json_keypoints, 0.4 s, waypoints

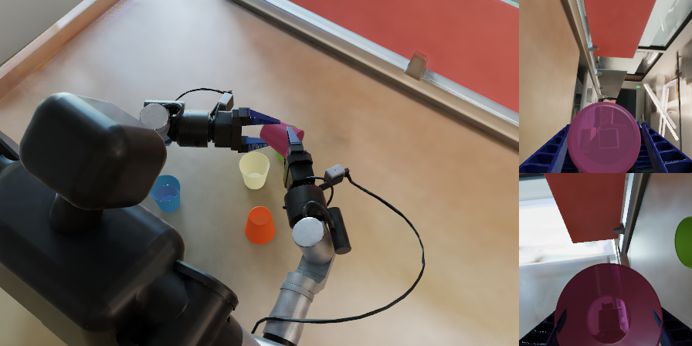R 509 -68 220, 76 65 -8, -10 0 -99, 76. L 510 -29 222, 61 -79 -6, 10 0 99, 71. Camera -126 -432 1300, 42 29 -86, 57 -82 0
{"right": {"points": [418.4, -145.8, 229.3, 514.1, -67.7, 267.1, 504.1, -68.1, 171.9]}, "left": {"points": [436.7, 66.0, 228.8, 514.9, -28.4, 266.7, 505.6, -28.7, 176.3]}}

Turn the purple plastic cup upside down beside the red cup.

{"right": {"points": [418.3, -144.9, 229.9, 513.6, -66.8, 264.4, 504.3, -66.9, 176.2]}, "left": {"points": [435.8, 67.8, 228.5, 513.5, -26.7, 258.7, 505.3, -26.6, 182.2]}}
